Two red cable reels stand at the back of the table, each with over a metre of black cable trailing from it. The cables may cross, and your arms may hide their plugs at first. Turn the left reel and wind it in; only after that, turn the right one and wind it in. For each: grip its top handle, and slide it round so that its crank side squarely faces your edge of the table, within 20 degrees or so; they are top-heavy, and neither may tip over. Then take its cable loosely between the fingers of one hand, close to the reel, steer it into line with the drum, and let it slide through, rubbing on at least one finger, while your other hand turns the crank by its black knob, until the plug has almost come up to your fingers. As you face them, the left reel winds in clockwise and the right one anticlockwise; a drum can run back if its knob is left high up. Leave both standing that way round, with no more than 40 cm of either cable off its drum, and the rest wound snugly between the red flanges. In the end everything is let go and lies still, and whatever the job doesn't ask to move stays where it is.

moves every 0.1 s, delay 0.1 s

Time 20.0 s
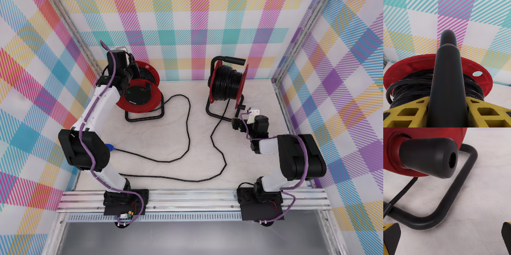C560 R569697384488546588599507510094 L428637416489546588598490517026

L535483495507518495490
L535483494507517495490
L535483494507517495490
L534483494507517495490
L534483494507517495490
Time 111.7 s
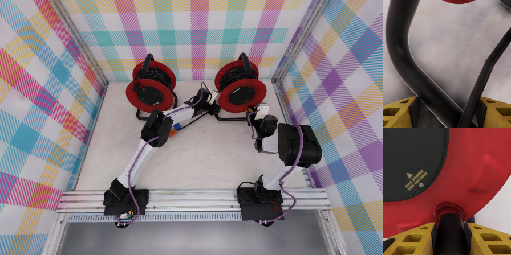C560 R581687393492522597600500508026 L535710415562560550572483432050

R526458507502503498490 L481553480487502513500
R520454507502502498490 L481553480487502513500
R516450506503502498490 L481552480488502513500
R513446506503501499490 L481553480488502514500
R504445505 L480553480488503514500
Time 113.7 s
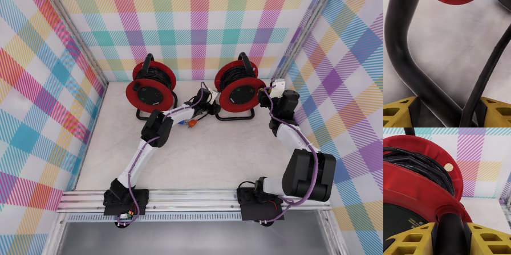C560 R585654398490523597599498511026 L536710415562560551572481433051

R495491496 L480553480488503514500
R495491496 L480553480488503514500
R496492496 L480553480488503514500
R499495497 L480553480488503514500
R501499497 L480553480488503514500
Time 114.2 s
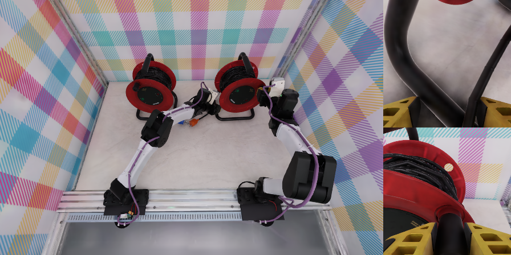C560 R583652397490523597599499511026 L536710415562560551572482433051

R502500497 L480553480488503514500
R502500498 L480553480488503514500
R493497498497499500490 L482540483491502510500
R484495497495498501490 L484528485494501507500
R481493497494498501490 L487513489497500504505
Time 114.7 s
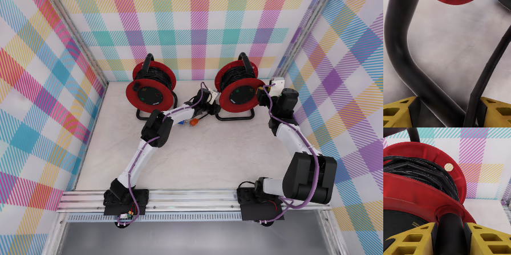C560 R582651397490523597599500511026 L536710415563559551572482433051

R481494497495498501490 L489499492499499501505
R482497497495498500490 L492485495501499499500
R487501497495498500490 L493485494
R484502496495499500490 L487473495501500499506
R480503496495499500490 L482459497503499498506
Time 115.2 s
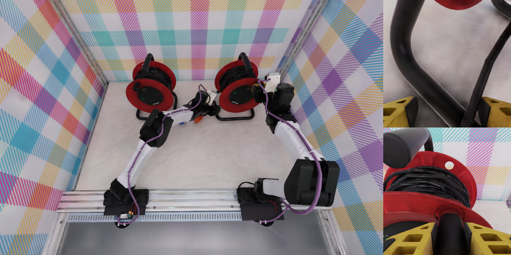C560 R576646397489526596599500511026 L535710415564554554572482433056

R480504495495499500490 L481455498503499498500
R484505496496499500490 L476448499503500498509
R487505496497500500490 L467441501504501498509
R489505497 L464437503504501498500
R492506497 L467433495505501498500
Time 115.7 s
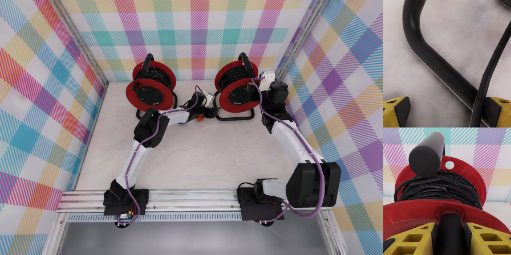C560 R569644397489526596599500511026 L527709409561559552574481435069

R496507498 L476427485506503496500
R499507498 L490427486508504494500
R499508498 L501427498510504492500
R499508498 L503429499511504491500
R500507498 L499433484509504493500
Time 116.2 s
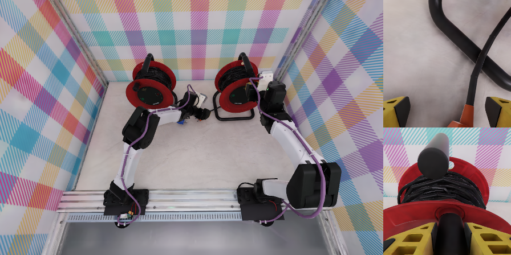C560 R568644397489526596599500511026 L516706404557565550576481438069

R500507498 L497431474508504493500
R500507498 L503428484510504492500
R499507498 L510429497512504491500
R500507498 L508435497511503491500
R500507498 L503441491509502493500
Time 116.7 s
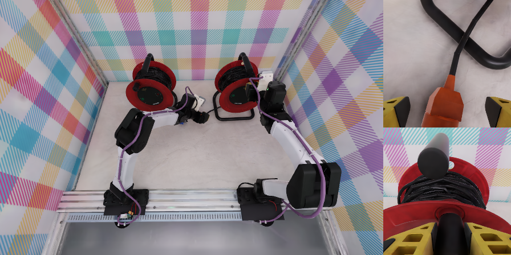C560 R568644397489526596599500511026 L514703395557567547575481437069

R500507498 L502439489510502493500
R500507498 L505435491511502492500
R500507498 L505435495511502491500
R500507498 L504439497510501492500
R500507498 L503441499510500492500
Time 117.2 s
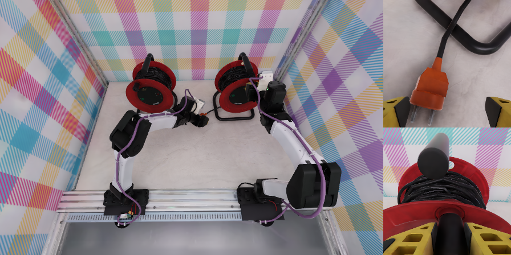C560 R568644397489526596599500511026 L513701388557568545574481435069

R500507498 L503443498510500492500
R499507498 L503444498510500492500
R500507498 L503443499510500492500
R500507498 L504443502510500492500
R500507498 L505443504510500492500
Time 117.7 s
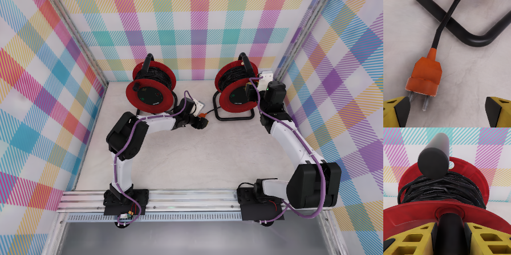C560 R568644397489526596599500511026 L512700385557569544573481435069

R500507498 L505444506510500492500
R500507498 L505446506510500492500
R500507498 L505446507510500491500
R500507498 L505446507510500491500
R500507498 L505449507509500492500
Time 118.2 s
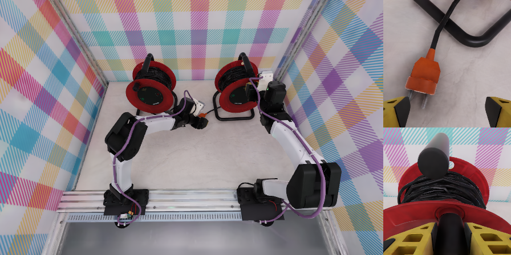C560 R568644397489526596599500511026 L512698384557568545573482434069

R500507498 L505458506508500493500
R500507498 L504472505505500495500
R500507498 L504483504503500496500
R500507498 L504490504502500497500
R500507498 L503491504502500498500
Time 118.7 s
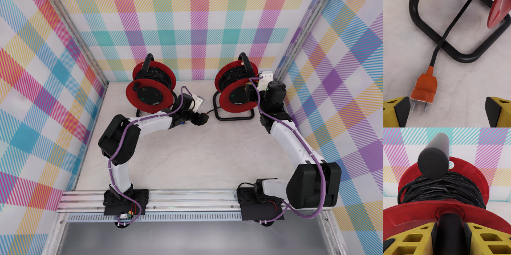C560 R568644397489526596599500511026 L512688385560563549573482434069

R500507498 L503491504502500498500
R500507498 L503492504502500498500
R500507498 L502494503
R500507498 L501496502
R500507498 L501497502
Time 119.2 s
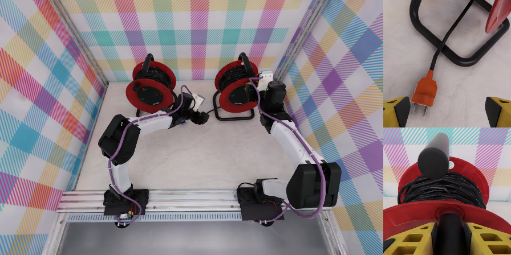C560 R568644397489526596599500511026 L513687386561562550573482434069

R500507498 L501498501
R500507498
R500507498
R500507498
R500507498
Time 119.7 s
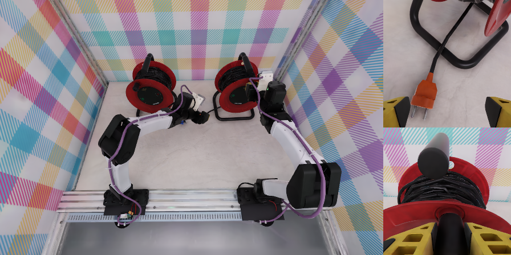C560 R568644397489526596599500511026 L513686386561561550572482433069

R500504499499500500535 L498500496500499500500
R500500500500500500535 L496500492
R501499501501500500522 L493500482500496500500
R502497502 L489503472499494501500
R502496497 L485509461498492503500
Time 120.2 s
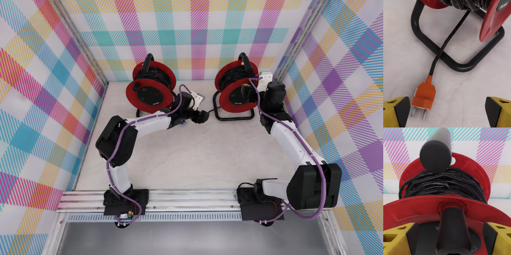C560 R568645396489528595599501511060 L513683384562559552573481434069

R503495490 L482510459498490503500
R504494478 L479511459498489503500
R504499471500500500500 L479510465499488503500
R504507475 L482511475499489503500
R504510479495500499500 L484513482499490503500
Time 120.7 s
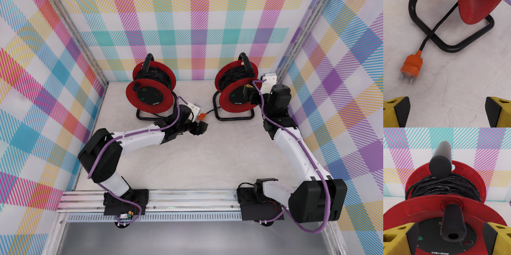C560 R568638388489524596599501511060 L509680368558558556577481440069

R504515483492500499500 L484515486498491504500
R504515484491500499500 L484517486498492504500
R504513487492500499500 L486516487498494504500
R504508490494500499500 L487517488498495505500
R503505495497500499500 L488518491498496505500
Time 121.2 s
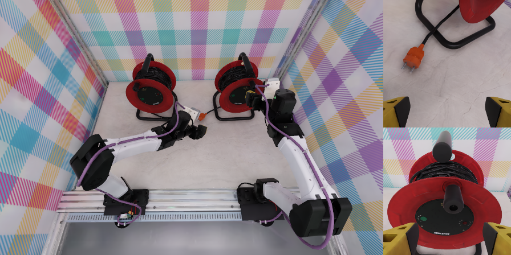C560 R569640380489531594599501511060 L507679363555557561581480445069

R503500497498500499500 L488518491498496505500
R503496497 L488519490497496506500
R503494496499500499500 L488518490497496505500
R503493495499500499500 L488519489497496506500
R503493498 L487521490497497506500
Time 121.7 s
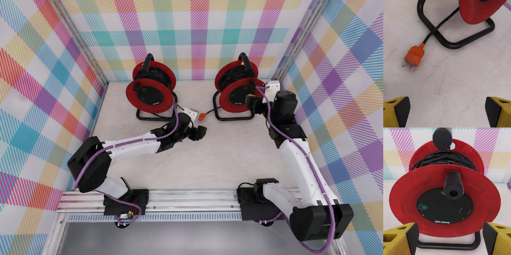C560 R569641377489536593599501511060 L507678361554556562582479447069

R504496501 L488522492497497507500
R503498503 L488523493497498507500
R503498504 L489522494497498507500
R502497505 L489522494497498507500
R503496505 L489522494497498507500
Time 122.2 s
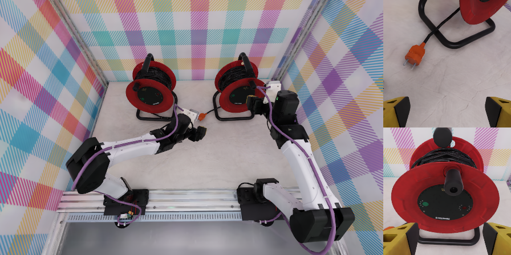C560 R569640375489538592599501511060 L506678360554556563583480448069

R502496505 L491519494497499506500
R502496505 L493513496498499504500
R502495505 L496509498498499503500
R502496505 L497506498
R501496504 L499504499
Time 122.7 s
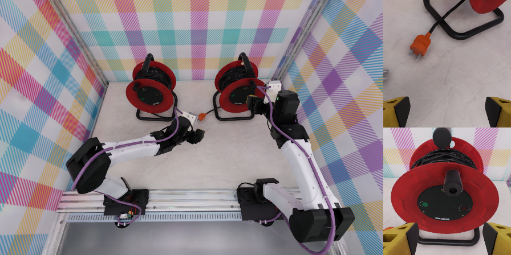C560 R569640375489538592599502511060 L504682359550559563584482449069

R500498503 L500503499
hold
hold
hold
hold
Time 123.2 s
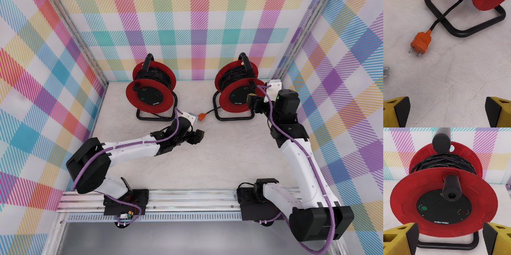C560 R569639376489536593599501511060 L504683359549561562585483450069

hold
hold
hold
hold
hold
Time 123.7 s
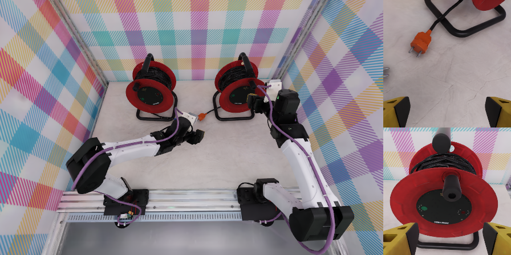C560 R569639376489536593599501511060 L504683359549561562585483450069

hold
hold
hold
hold
hold
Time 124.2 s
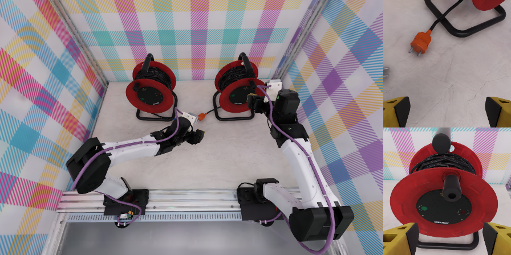C560 R569639376489536593599501511060 L504683359549561562585483450069

hold
hold
hold
hold
hold
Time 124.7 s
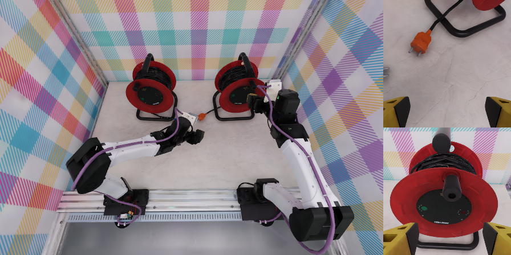C560 R569639376489536593599501511060 L504683359549561562585483450069

done
